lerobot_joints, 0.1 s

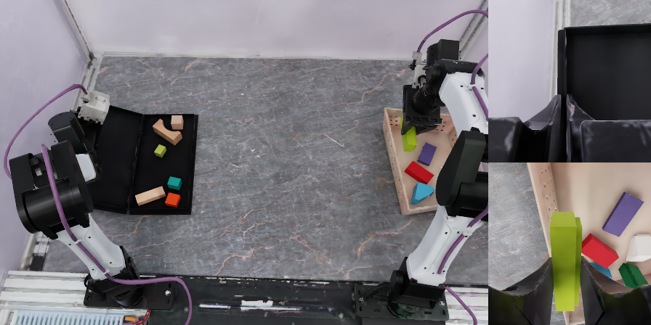R joints -7 109 93 -55 -1 -3, 399 -353 126, 32 -2 -95, -7 -100 0, 23. L joints 24 99 38 41 10 36, 413 483 94, 91 23 -35, 3 -87 -50, 4. Camera -184 24 955, 50 3 -87, 4 -100 -1
{"right_j1.pos": -7.3, "right_j2.pos": 109.1, "right_j3.pos": 92.5, "right_j4.pos": -55.0, "right_j5.pos": -0.7, "right_j6.pos": -3.2, "right_grip.pos": 28, "left_j1.pos": 24.4, "left_j2.pos": 99.0, "left_j3.pos": 37.6, "left_j4.pos": 40.8, "left_j5.pos": 9.6, "left_j6.pos": 36.2, "left_grip.pos": 4}

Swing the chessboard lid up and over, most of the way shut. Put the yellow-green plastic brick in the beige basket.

{"right_j1.pos": -10.4, "right_j2.pos": 114.7, "right_j3.pos": 91.1, "right_j4.pos": -46.8, "right_j5.pos": 1.9, "right_j6.pos": 3.0, "right_grip.pos": 25, "left_j1.pos": 21.1, "left_j2.pos": 95.6, "left_j3.pos": 36.7, "left_j4.pos": 40.6, "left_j5.pos": 4.8, "left_j6.pos": 40.2, "left_grip.pos": 1}
